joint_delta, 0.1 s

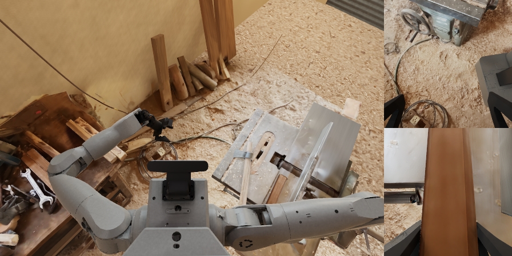R joints 28 -103 63 136 -104 52 -38, 98 -459 76, 46 -30 -83, -59 -81 -3, 52. L joints 60 50 -75 -97 29 21 60, 548 64 222, -12 -66 -74, -98 18 -1, 89. Camera -95 -22 1397, 50 -3 -86, -2 -100 3

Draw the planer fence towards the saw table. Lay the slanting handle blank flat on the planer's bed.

R470524535478499480494459 L500500500500500500500501
